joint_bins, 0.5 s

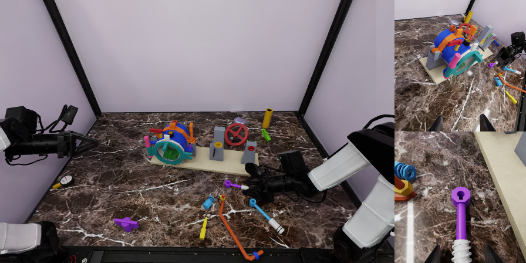R joints 24 96 20 28 -44 -36, 241 -185 13, 23 82 -52, 96 -27 -1, 43. L joints 18 67 52 -52 66 38, 264 322 220, 43 -82 -38, -71 -57 41, 39. Camera -173 -25 634, 76 3 -65, 2 -100 -2

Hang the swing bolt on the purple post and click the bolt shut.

128 129 128 130 128 129 0 128 128 128 128 128 128 105
